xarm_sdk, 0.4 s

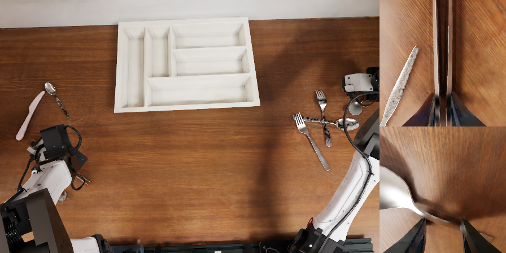R 455 -548 16, 9 -19 -98, 99 -8 10, 36. L 256 382 14, 24 37 -90, 81 -58 -2, 16. Camera 18 28 898, 37 -1 -93, -3 -100 0
right.set_servo_cartesian([454.6, -548.3, 15.9, 174.0, 10.2, 84.4])
right.set_gripper_position(328)
left.set_servo_cartesian([255.6, 381.9, 14.2, -178.7, -26.0, 53.8])
left.set_gripper_position(144)

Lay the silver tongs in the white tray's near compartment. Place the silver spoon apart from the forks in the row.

right.set_servo_cartesian([450.9, -548.3, 7.9, 174.5, 9.8, 84.4])
right.set_gripper_position(0)
left.set_servo_cartesian([254.6, 376.4, 11.3, -179.5, -25.0, 53.7])
left.set_gripper_position(0)
